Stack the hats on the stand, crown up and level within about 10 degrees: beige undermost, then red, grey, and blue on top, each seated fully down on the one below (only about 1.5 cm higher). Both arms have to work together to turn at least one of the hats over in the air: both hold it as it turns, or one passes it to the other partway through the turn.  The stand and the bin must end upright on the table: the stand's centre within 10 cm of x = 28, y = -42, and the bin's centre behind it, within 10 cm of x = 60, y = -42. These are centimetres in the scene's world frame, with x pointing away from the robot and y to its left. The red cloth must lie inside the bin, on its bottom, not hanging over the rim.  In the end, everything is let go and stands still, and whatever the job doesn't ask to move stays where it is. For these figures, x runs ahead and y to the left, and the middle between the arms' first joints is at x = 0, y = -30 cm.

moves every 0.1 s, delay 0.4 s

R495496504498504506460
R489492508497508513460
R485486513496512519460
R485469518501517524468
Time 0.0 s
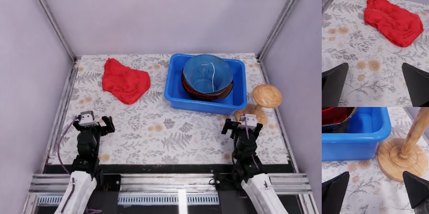C559 R585716359523517596597493478092 L426713364493515599598485510093

R488459520506521526473
R488461519506522527486
R488469515503521526500
R489475513500521526500
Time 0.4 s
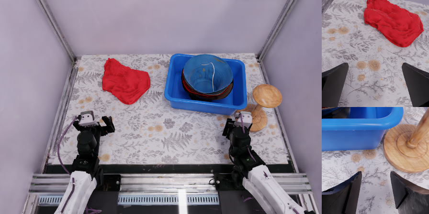C559 R582721359522531592597494478050 L426713364493515599598485510093

R489477512499521525500
R488479512498520525500
R487480511498520525500
R487481510497519524500
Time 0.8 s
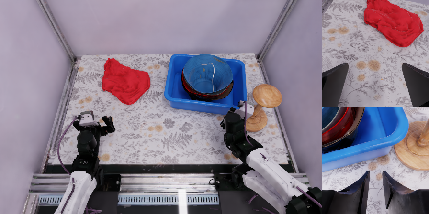C559 R575712366529539587591517462023 L426713364493515599598485510093

R486481510496519524500
R484481509496518524500
R483482509495517525500
R483484508495517525500
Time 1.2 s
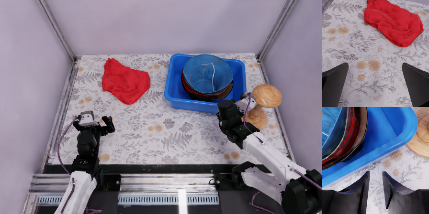C559 R571708371533550580577534447023 L426713364493515599598485510093

R483484508495517525500
R483484508494517524500
R484483508494517524500
R485482508494517524500
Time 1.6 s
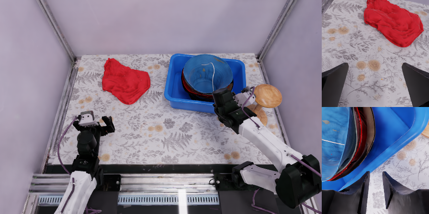C559 R565703375532561572559546434023 L426713364493515599598485510093

R485483508494517524500
R484483508493517524500
R484483508493517524500
R484483508493517524500
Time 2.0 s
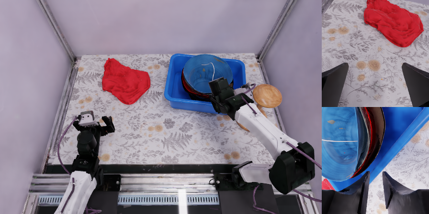C559 R558699379527572564539553425023 L426713364493515599598485510093

R484483508493517524500
R484482508493517524500
R489486504495513518500
R495490500496509511500
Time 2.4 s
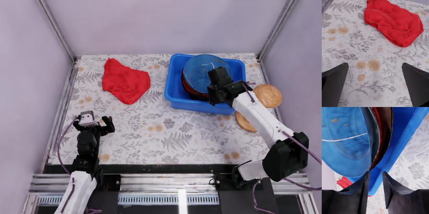C559 R553695383518581556515554417023 L426713364493515599598485510093

R500493496497505506500
R502492497499504503500
R503491499500503502500
R503491500500503501500
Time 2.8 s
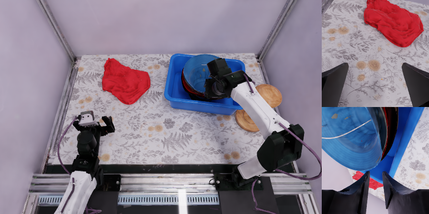C559 R548692387509586550495551414023 L426713364493515599598485510093

R503492501
R503495500
R502500499
R501502499
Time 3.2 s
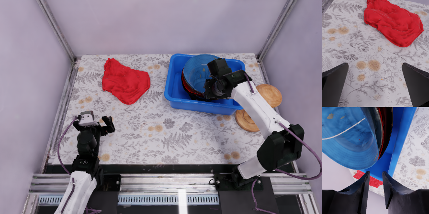C559 R547692385506588548491548413023 L426713364493515599598485510093

hold
hold
hold
R504510506501500499506
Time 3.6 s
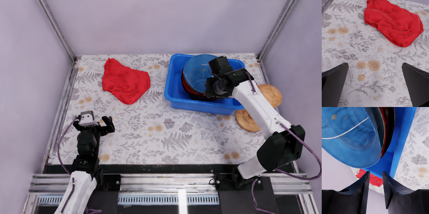C559 R548690386506588548488548413023 L426713364493515599598485510093

R508518510501500499506
R508519510
R505523511
R500521512
R498520512501497500500
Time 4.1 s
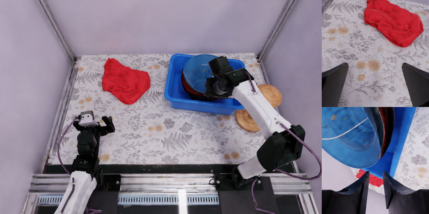C559 R548690386507588548488548413026 L426713364493515599598485510093

R499517510
R499515509501497500500
R498513507501497500500
R498514506501497499500
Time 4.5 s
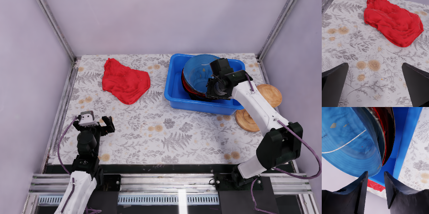C559 R551696388508588547486548413028 L426713364493515599598485510093

R498515506500497499500
R499515506500497499500
R500514505500497499500
R500512503501497499500
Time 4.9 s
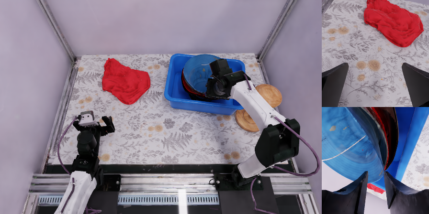C559 R551699391508588547485548414028 L426713364493515599598485510093

R499509502501496500500
R498507501501496500500
R498505501500497500500
R499505500500497499500
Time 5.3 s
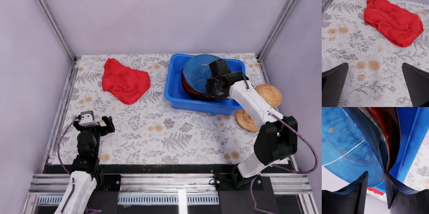C559 R551701392508588547485548414028 L426713364493515599598485510093

R499506500500497499500
R499506500
R499505499
hold
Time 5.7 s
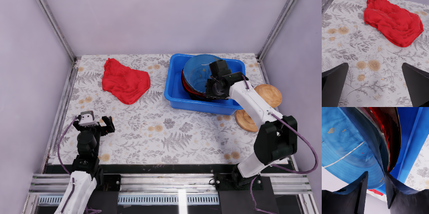C559 R551702393508588548486548414028 L426713364493515599598485510093

hold
hold
R500500500500500500479
R500500499500500500479
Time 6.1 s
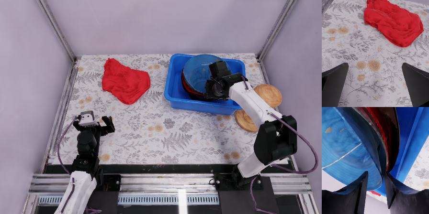C559 R551703393508588548488548413028 L426713364493515599598485510093

R500498500499500500485
R500496502498500501500
R501492504495500501500
R501487506493501501500
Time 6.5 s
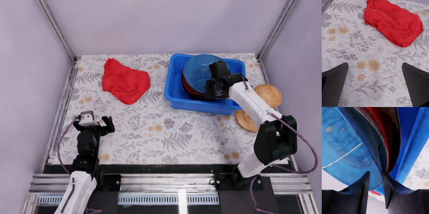C559 R551703393507587548488549413014 L426713364493515599598485510093

R501489506496500501500
R501496502
R502505500500500500500
R502508502
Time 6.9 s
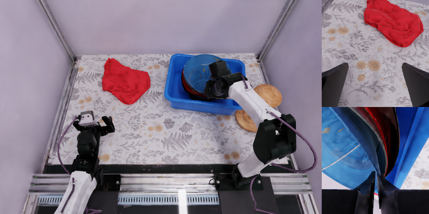C559 R551704393507589546488546412005 L426713364493515599598485510093

R502507503502501500500
R502504506504501500500
R501504507504501500500
R501504507504501500500
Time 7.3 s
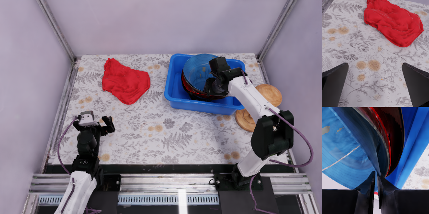C559 R550704394506590543489543410005 L426713364493515599598485510093

R502504506504501499500
R502505506504501499500
R503503504503501499500
R503501503
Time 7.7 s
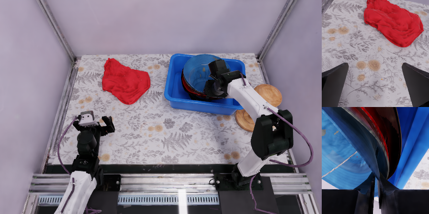C559 R550707394506590543489544411004 L426713364493515599598485510093

R503499502
R504499502
R504499502
R504499501
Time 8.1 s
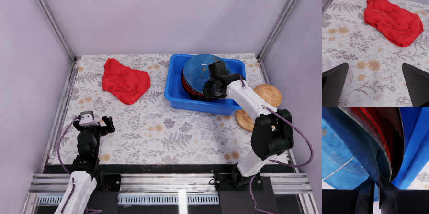C559 R550709396505589545489546412004 L426713364493515599598485510093

R504499501
R503499501
R503499501
R503499501
R503499501
R503498501
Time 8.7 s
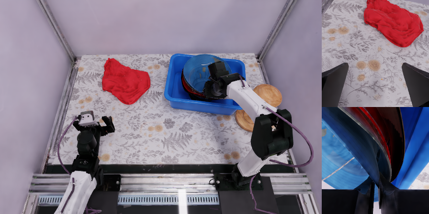C559 R550709396505589546489546412004 L426713364493515599598485510093

R502499500
R502499500
R502499500
R502499500
hold
hold
R501499500500501500496
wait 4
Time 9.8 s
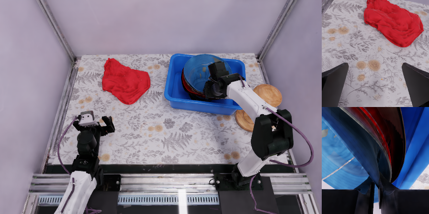C559 R551709396506588546489547412003 L426713364493515599598485510093

R501488500
R501477500
R501456500
R500437500
R498425500502500501500
R495425497501498501500
R491437482499493501500
